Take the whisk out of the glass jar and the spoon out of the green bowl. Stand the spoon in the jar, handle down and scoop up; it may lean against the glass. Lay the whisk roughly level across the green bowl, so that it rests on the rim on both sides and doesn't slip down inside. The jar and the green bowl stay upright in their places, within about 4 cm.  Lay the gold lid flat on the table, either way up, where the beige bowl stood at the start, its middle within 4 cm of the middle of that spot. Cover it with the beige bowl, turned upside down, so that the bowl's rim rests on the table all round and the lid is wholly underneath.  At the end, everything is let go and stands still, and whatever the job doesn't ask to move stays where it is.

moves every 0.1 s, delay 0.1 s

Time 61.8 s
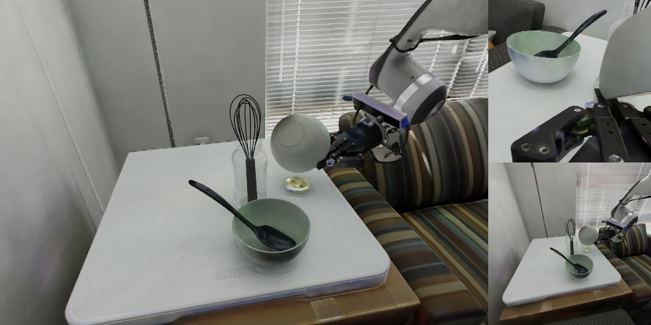C531 R539585387415523452449488585006e608480341

R500506488484498494494
R500506487483498495494
R499509489484499495494
R500510491487500496494
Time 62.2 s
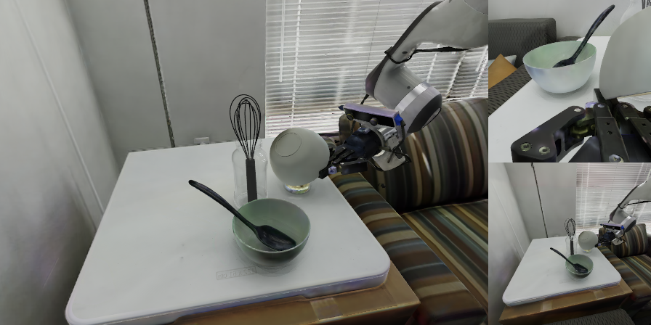C531 R539588381418517445447515584006e607485342

R500507493490499497494
R499505497495499499494
R499506500
R500507501499500500494
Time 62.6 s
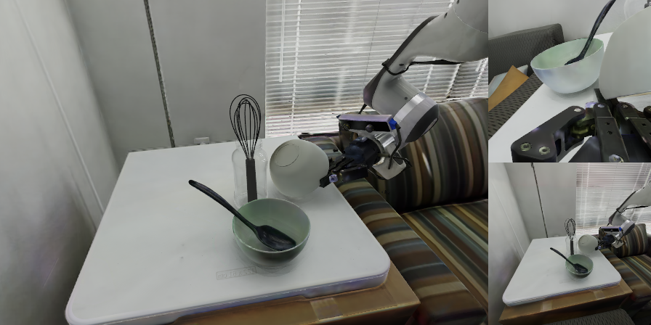C531 R539592378420514442447527580006e608490343

R500507500
R499507501
R499506500499500501494
R499503501
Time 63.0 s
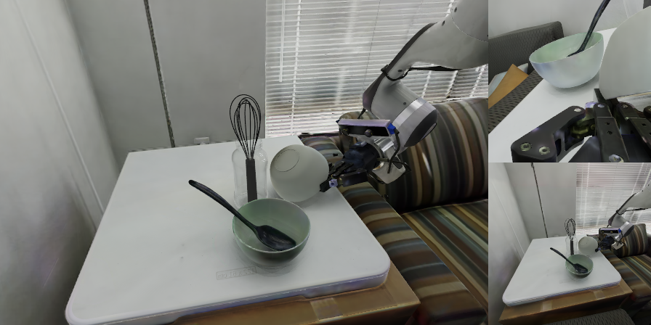C531 R539595378420514442447529580006e608493343

hold
R499498502
R498498501
hold
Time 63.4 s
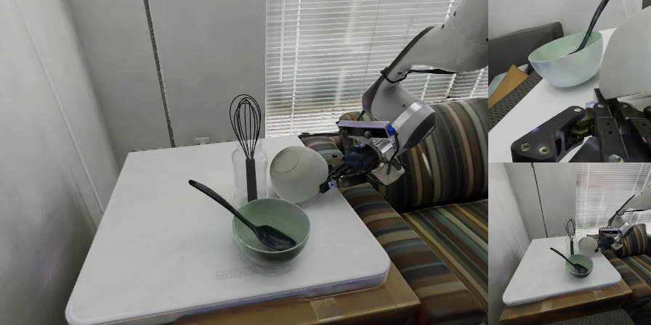C531 R539596378420513442447529580006e608494344

hold
hold
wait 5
R501500500500500500514
R501500500500500500514
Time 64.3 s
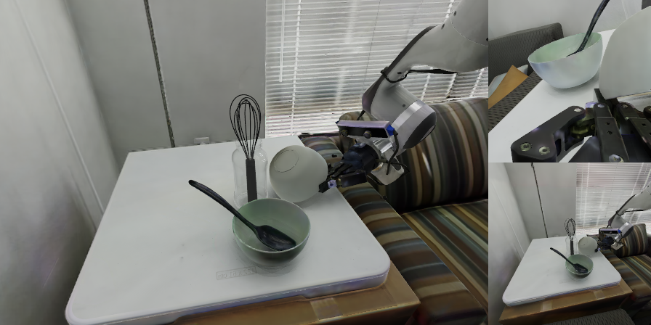C531 R539595378419513442447529580006e608494344

R501500500500500500513
R500500500
R503504501500500497500
R505509504501499495500
